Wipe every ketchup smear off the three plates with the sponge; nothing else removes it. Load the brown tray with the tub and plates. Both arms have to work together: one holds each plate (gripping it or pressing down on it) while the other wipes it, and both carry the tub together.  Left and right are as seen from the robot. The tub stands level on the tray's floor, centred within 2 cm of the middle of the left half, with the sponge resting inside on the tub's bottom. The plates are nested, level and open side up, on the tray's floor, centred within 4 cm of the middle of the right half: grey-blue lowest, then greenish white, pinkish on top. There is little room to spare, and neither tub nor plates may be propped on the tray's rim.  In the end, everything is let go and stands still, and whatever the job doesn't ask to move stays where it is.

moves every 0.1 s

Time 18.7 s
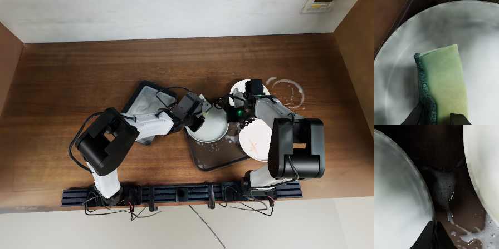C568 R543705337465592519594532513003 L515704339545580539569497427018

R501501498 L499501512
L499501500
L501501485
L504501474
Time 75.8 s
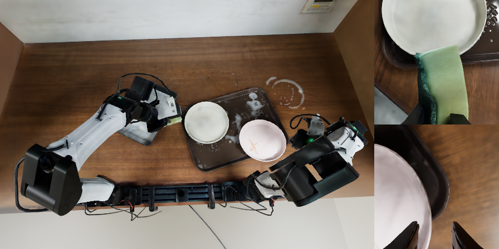C568 R602695309485594530592525469028 L486681323555582513524499403018

R487511500503498502500
R488510501503498501500
R489510501503498501500
R487512500502498502500
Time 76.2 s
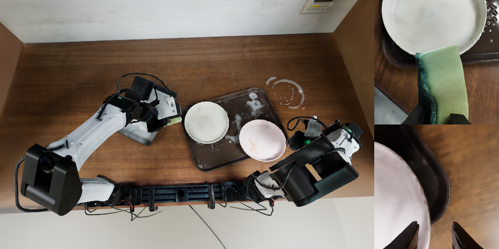C568 R602698308485594530592524469028 L486681323555582513524499403018

R487512500502498502500
R488510501502498502500
R487511500502498503500
R487512500502498503500
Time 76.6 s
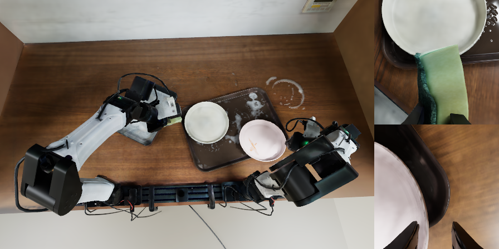C568 R602700308486594531592524469028 L486681323555582513524499403018

R487511500502498503500
R487509500501498503500
R488507500501498503500
R488507500502498503500
R489507500502498503500
